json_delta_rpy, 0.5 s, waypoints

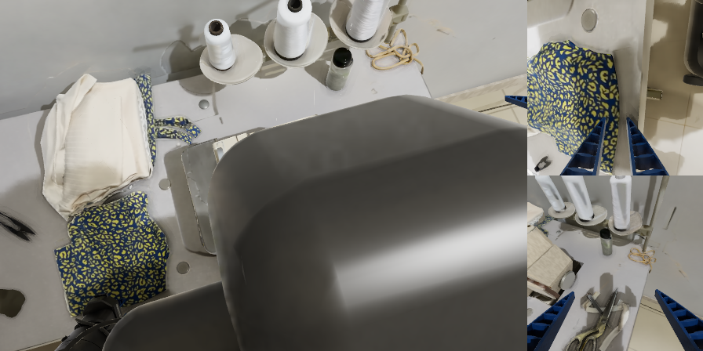R 242 -409 243, 75 31 -59, 40 -92 1, 101. L 144 282 22, 41 -17 -89, -91 0 -42, 25. Camera 55 31 918, 29 -8 -95, -29 -96 0

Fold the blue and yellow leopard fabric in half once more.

{"left": {"position": {"x": 2.2, "y": -0.7, "z": -4.1}, "rotation": {"roll": 0.0, "pitch": -0.1, "yaw": 0.0}, "grip": 0.24}}
